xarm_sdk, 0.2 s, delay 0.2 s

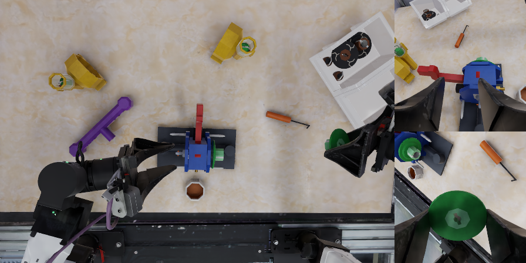R 308 -283 211, 22 64 -73, 37 -75 -55, 69. L 283 64 211, 11 -99 -10, -98 -9 -19, 45. Camera 401 23 783, -11 -3 -99, 0 -100 3
right.set_servo_cartesian([308.4, -283.2, 210.9, -143.4, -23.9, 9.5])
right.set_gripper_position(650)
left.set_servo_cartesian([282.8, 64.4, 210.9, -118.5, -77.7, -145.6])
left.set_gripper_position(419)

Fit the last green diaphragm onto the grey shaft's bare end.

right.set_servo_cartesian([298.4, -225.1, 235.4, -133.9, -21.7, -1.1])
right.set_gripper_position(271)
left.set_servo_cartesian([287.9, 61.8, 222.6, -110.7, -76.1, -153.2])
left.set_gripper_position(425)
